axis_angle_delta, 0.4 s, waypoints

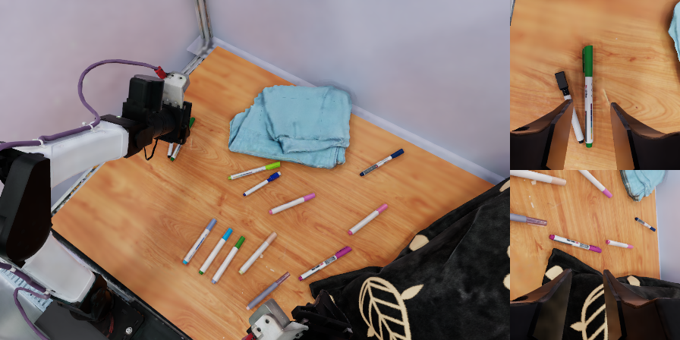R 234 -62 163, 63 57 -53, 73 -18 66, 33. L 423 414 62, 68 16 -72, 22 -97 -1, 42. Camera 148 2 772, 36 24 -90, 54 -84 -1

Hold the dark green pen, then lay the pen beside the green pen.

right position: 0.0 0.0 0.0; gripper: 3.2
left position: -0.1 0.6 -4.3; rotation: -0.02 0.74 0.68 0.7; gripper: 2.8
